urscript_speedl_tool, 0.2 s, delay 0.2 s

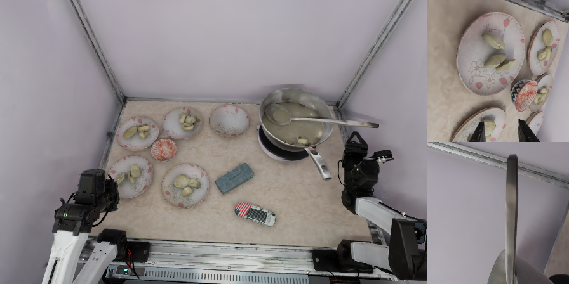R 511 742 489, 30 -3 95, 27 96 -5, 56. L -357 785 318, -8 78 61, -10 -62 78, 27. Camera 965, -1 84 54, 100 1 0

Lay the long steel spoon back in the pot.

halt
